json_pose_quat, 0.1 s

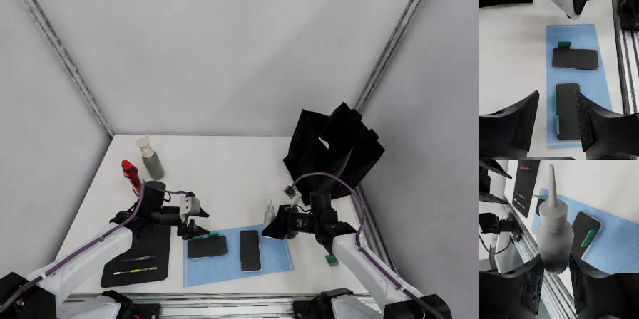R 223 -131 126, 31 83 -46, 39 -55 -74, 34. L 239 67 149, 9 -93 -34, -100 -9 1, 49. Camera -49 -19 842, 62 -3 -79, -2 -100 2
{"right": {"position": [0.223, -0.131, 0.126], "rotation": [0.463, -0.848, -0.100, -0.237], "gripper": 0.034}, "left": {"position": [0.239, 0.067, 0.149], "rotation": [0.388, 0.608, -0.550, 0.421], "gripper": 0.049}}

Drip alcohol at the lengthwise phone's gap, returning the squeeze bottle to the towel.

{"right": {"position": [0.239, -0.137, 0.123], "rotation": [0.465, -0.785, -0.214, -0.350], "gripper": 0.000}, "left": {"position": [0.239, 0.067, 0.150], "gripper": 0.050}}
